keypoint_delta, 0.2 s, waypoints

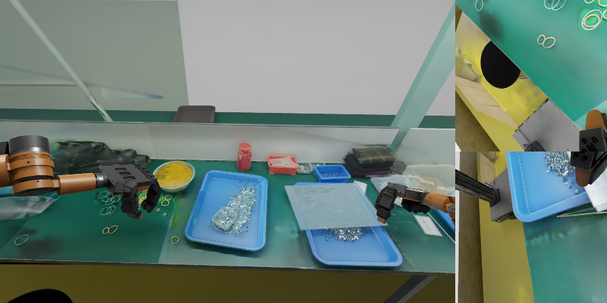R 618 700 525, -37 86 -37, -76 -50 -42, 110, tips -95 -60 160, -149 -176 143, -125 -196 137, -38 -90 42, -19 -109 34. L -296 618 487, -4 92 -40, 8 40 91, 48, tips -96 74 149, -101 123 152, -77 141 150, -38 91 41, -19 109 34. Base. Camera 1553, 0 59 81, 100 0 0

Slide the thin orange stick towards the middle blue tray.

R503500488496498499503503503t499500500i500500500m500500500r500500500l500500500 L500500500500498496500501504t500500500i500500500m500500500r500500501l500500500 B500500500
